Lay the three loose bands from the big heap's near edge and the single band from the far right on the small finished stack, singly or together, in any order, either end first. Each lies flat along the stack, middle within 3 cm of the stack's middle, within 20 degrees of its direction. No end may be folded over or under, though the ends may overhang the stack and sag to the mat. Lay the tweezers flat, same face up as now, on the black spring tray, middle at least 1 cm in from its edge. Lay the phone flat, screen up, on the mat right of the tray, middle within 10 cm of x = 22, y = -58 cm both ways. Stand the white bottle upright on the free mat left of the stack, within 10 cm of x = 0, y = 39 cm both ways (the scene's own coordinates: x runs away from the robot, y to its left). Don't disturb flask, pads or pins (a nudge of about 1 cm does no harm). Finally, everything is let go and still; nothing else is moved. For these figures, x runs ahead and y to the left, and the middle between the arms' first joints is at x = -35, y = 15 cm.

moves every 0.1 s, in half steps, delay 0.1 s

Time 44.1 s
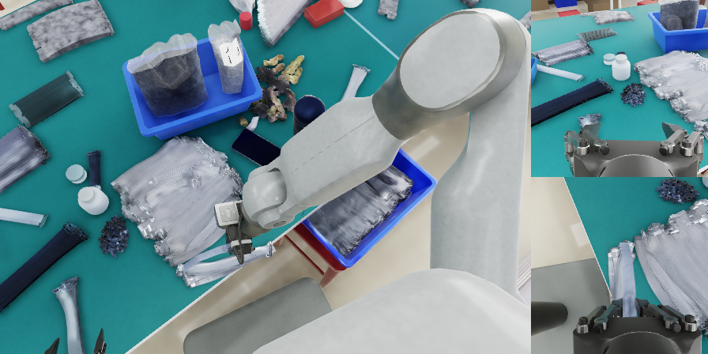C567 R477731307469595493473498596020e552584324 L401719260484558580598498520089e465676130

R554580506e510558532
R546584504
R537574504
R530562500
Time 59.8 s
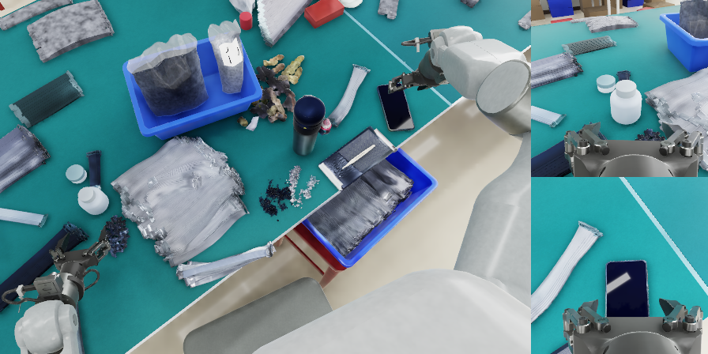C567 R597742428496594533599500513089e592616329 L382742324485554582598500519089e421701178

L486518540
L494510520
L499504506e491496504
Le492494498
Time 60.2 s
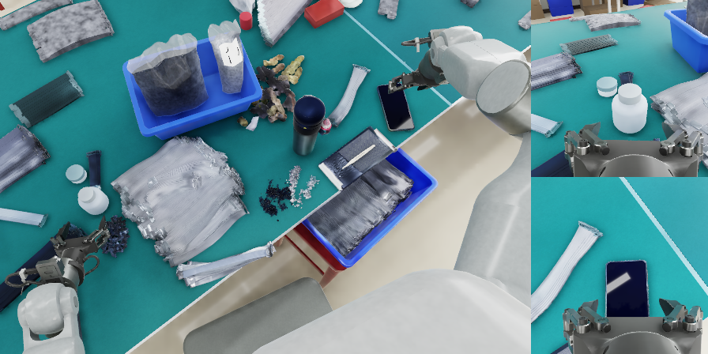C567 R597742428496594533599500513089e592616329 L381744329485555582598499519089e418702184

hold
hold
hold
L498502512
L495508522
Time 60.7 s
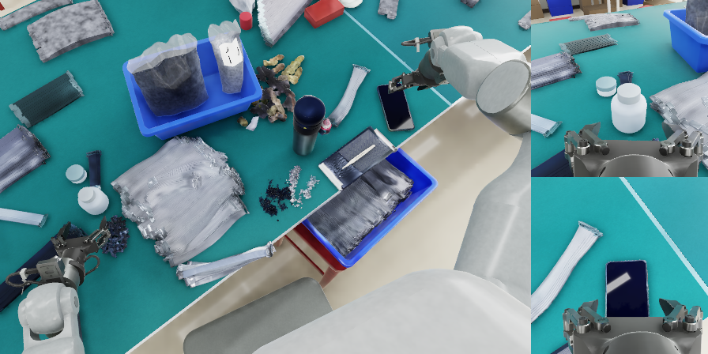C567 R597742428496594533599500513089e592616329 L380745330484555582598500519089e417701186

L493516539
L491524552e481498549
L494528554e480496551
L489532546
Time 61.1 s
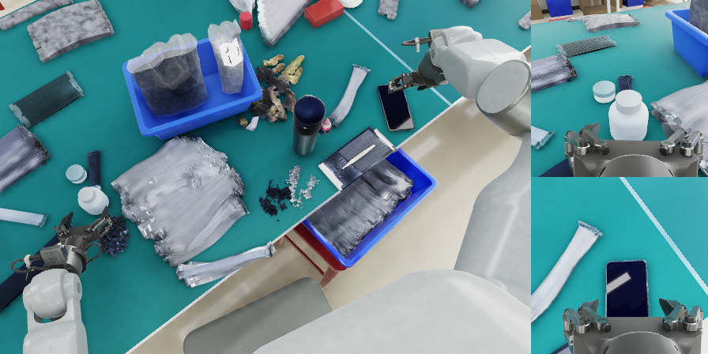C567 R597742428496594533599500513089e592616329 L378748340484554583598500519089e415702194

L493534544
L493532544
L496526534
L497518523
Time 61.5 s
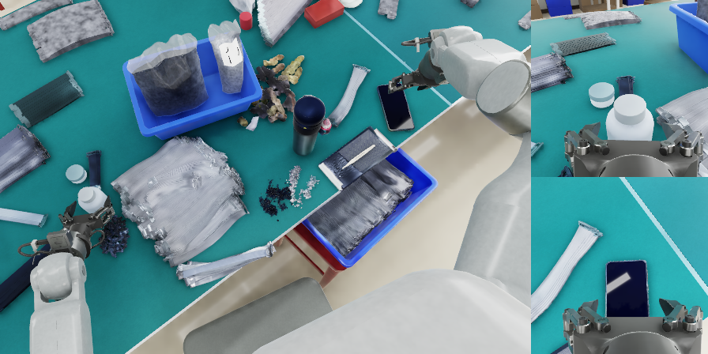C567 R597742427496594532599500513089e592616329 L377754348484554582598500519089e414702202

L500510509
L501504503
hold
hold
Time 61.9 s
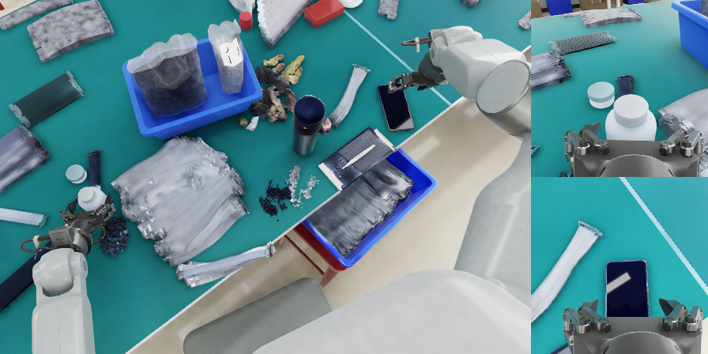C567 R597742427496594532599500513089e592616329 L376755349484555582598500519089e414702205

hold
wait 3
L502500501500502500460
L502500501500502500460
L498500499500500500460
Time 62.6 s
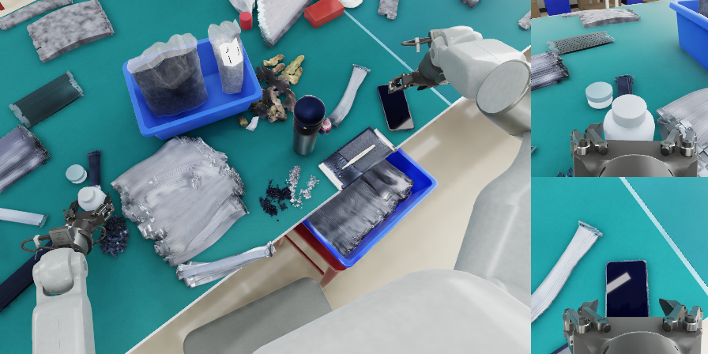C567 R597742427496594532599500513089e592616329 L377755349485555582598500518065e414702205

L498500499500500500460
L500500500500500500460
L498500499500500500460
L498500499
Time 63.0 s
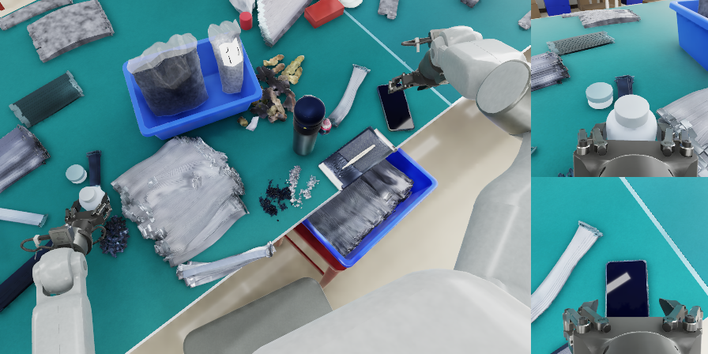C567 R597742427496594532599500513089e592616329 L377755349485555582598500518065e414702204

L498500499
L500500500
L500500500
L500486500
L500472500
L502444496
L504422493
L521434468
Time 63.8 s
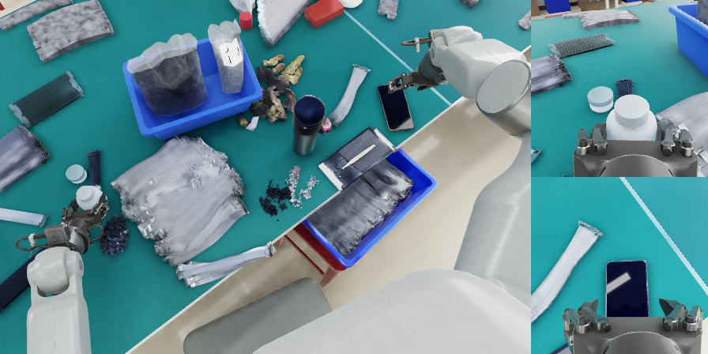C567 R597742427496594532599500513089e592616329 L377747347485556582598500518065e413701200

L538456445
L557488413e501486399
L564492400e503476384
L569498394
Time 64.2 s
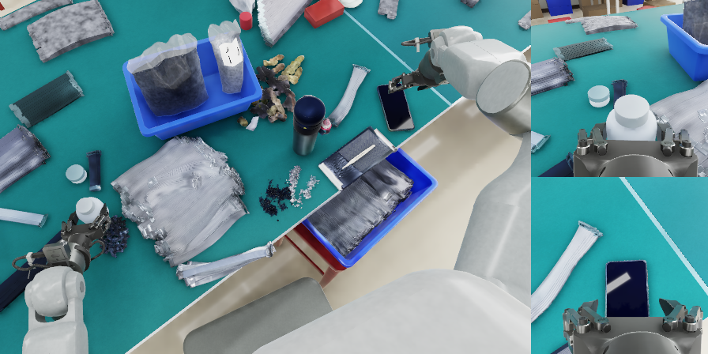C567 R597742427496595532599500513089e592616329 L388743328484555582598500519065e415698181

L575496397
L567494395
L566494397e516448393
L564494400e515438399
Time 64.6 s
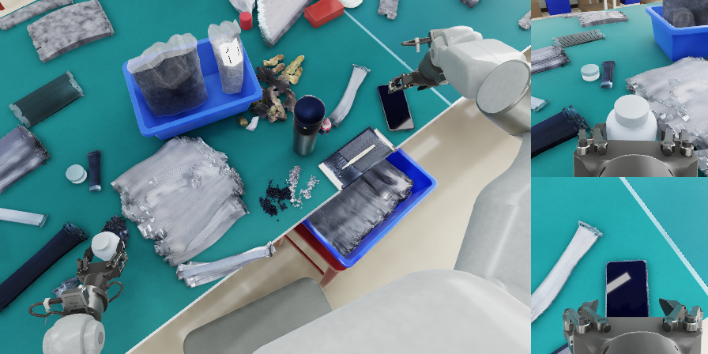C567 R597742427496595532599500513089e592616329 L399743309484555582598500519065e419691161

L566496401
L557498413
L548498421
L532514449
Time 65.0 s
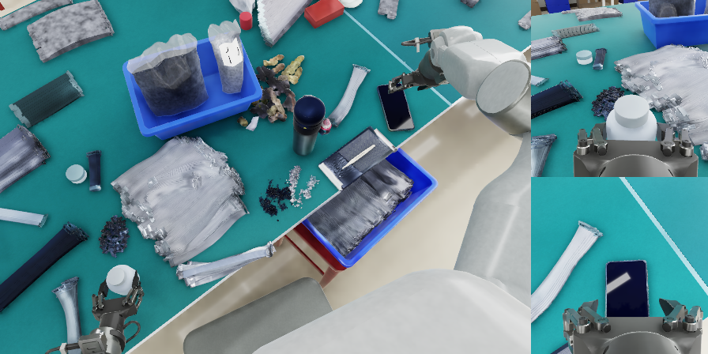C567 R597742427496595532599500513089e592616329 L411744290485555582598500518065e423681145

L521534468
L508544484
L504548493
L502532501
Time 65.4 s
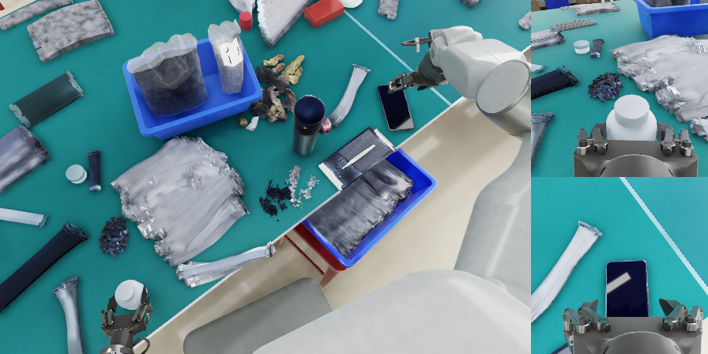C567 R597742427496595532599500513089e592616329 L413753286485555582598500518066e425679142

L501520503
L500508504
L500500504
L500496504
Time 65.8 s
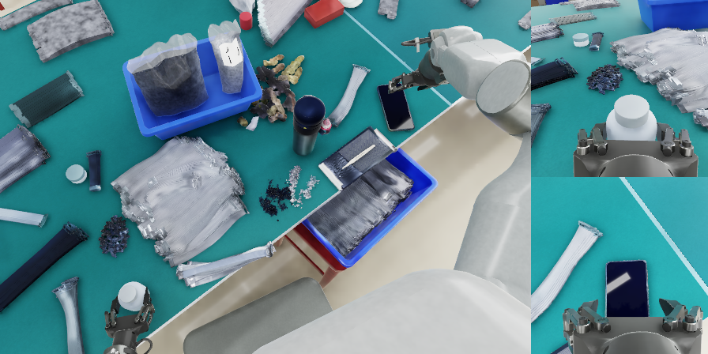C567 R597742427496595532599500513089e592616329 L413755286485555582598500518066e426680143

L503496504
L503496504
L503496504
L501496503
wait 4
L500498500500500500525
L500498500500500500525
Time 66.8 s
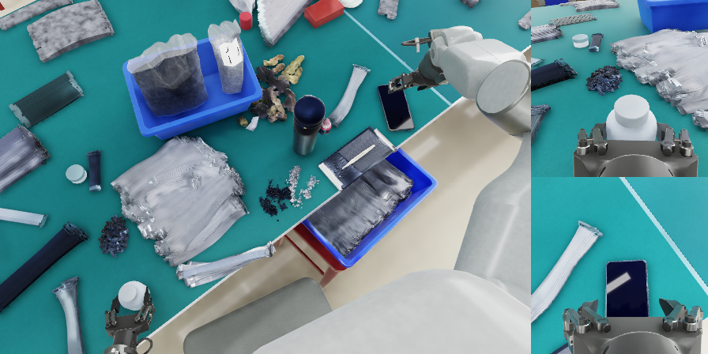C567 R597742427496595532599500513089e592616329 L413754287485555582598500518075e426680143

L498498499500500500522
L499500497500500500507
L502492488
L505484478
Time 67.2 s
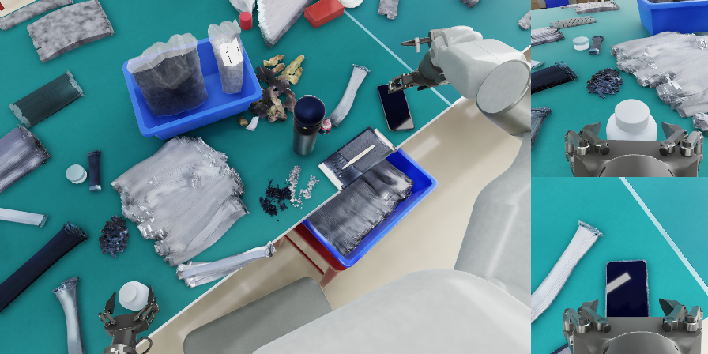C567 R597742427496595532599500513089e592616329 L413753286485554583598500518089e426678141

L507468461
L510454447
L512450443
L512450447
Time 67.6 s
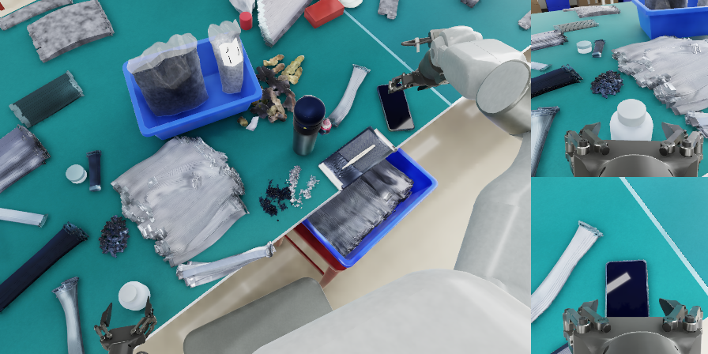C567 R597742427496595532599500513089e592616329 L415745277485554583598500518089e427669135

L509464462
L508478472
L504490484
L503498495
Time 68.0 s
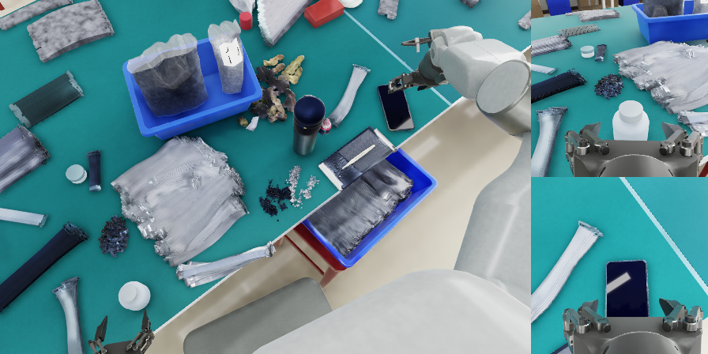C567 R598742427496595532599499513089e592616329 L416739272485554583598500518089e428661130

hold
hold
hold
hold
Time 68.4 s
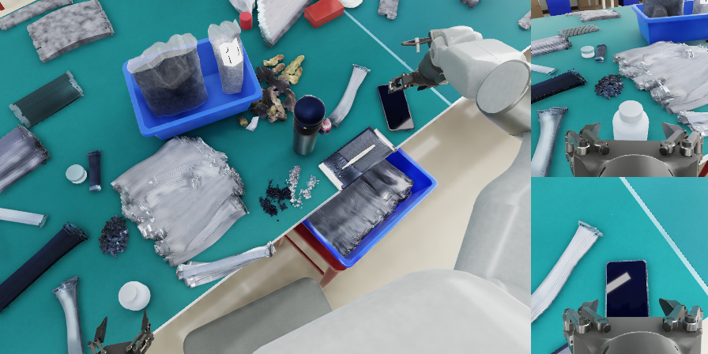C567 R598742427496595532599499513089e592616329 L416739272485554583598500518089e428660129

hold
hold
hold
hold
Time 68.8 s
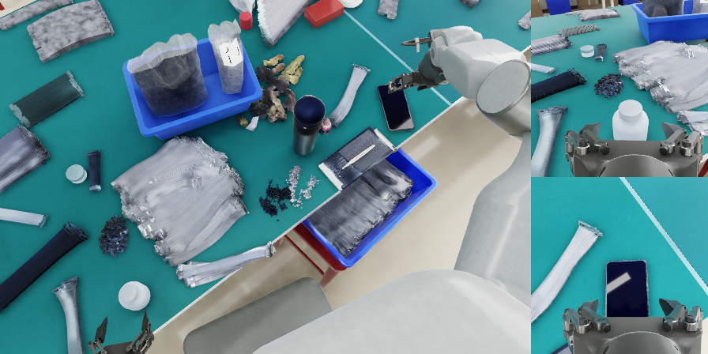C567 R598742427496595532599499513089e592616329 L416739271485554583598500518089e428660129

hold
hold
hold
hold
